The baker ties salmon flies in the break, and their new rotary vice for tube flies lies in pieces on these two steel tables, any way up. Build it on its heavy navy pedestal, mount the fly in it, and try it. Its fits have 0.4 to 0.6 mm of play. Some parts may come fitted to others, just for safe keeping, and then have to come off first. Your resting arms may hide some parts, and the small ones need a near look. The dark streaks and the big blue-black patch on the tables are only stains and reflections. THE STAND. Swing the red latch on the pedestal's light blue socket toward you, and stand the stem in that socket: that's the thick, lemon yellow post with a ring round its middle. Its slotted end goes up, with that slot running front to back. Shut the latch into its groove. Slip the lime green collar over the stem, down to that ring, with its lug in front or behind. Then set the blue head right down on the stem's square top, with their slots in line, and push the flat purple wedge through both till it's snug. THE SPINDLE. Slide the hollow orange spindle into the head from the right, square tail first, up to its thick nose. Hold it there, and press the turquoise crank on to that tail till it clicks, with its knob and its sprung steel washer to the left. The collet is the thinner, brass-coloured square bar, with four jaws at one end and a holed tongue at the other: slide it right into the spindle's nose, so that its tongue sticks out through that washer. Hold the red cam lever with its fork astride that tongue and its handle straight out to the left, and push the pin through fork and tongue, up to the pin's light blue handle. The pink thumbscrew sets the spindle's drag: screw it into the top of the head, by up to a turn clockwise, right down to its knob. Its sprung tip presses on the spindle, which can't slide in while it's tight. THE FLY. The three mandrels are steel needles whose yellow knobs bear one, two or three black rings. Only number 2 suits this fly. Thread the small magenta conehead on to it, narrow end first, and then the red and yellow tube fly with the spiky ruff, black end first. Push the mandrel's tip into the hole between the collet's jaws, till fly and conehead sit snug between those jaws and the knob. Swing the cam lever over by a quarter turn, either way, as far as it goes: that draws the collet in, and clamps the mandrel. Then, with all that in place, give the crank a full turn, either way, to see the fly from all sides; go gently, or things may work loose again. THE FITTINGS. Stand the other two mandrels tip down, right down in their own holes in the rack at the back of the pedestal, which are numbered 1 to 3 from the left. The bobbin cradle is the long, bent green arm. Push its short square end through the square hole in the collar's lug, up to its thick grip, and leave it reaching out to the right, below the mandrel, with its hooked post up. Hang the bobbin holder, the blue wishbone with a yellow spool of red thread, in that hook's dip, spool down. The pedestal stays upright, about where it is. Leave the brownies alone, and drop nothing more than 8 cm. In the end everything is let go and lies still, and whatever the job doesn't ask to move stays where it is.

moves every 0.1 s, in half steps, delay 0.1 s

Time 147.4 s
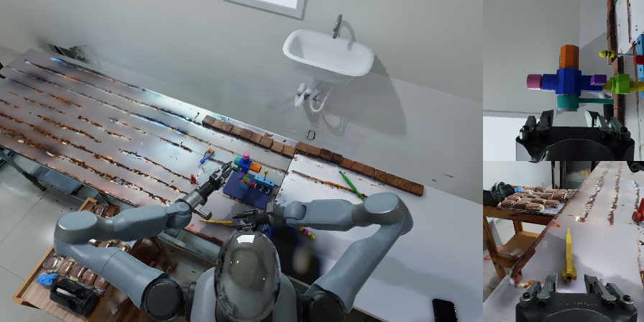C557 R496810371418556511511497599040e616708334 L497766417566501575502600497049e377722322

R488506500
R490504499
R494502497500500500470
R496500499500500500470
R495500497500498500479
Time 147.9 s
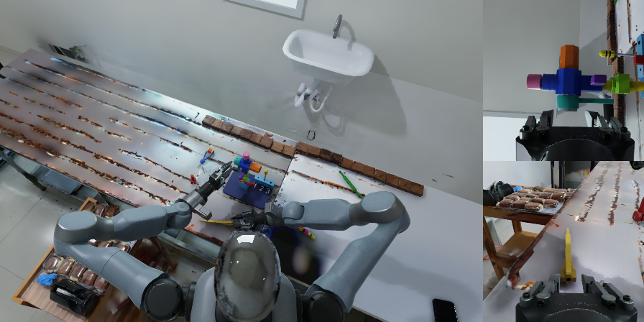C557 R495811372418556511512497599028e615708335 L497766417566501575502600497049e377722322

R495500495500498500488
R497500496500498500488
R497500496500500500488
hold
hold
hold
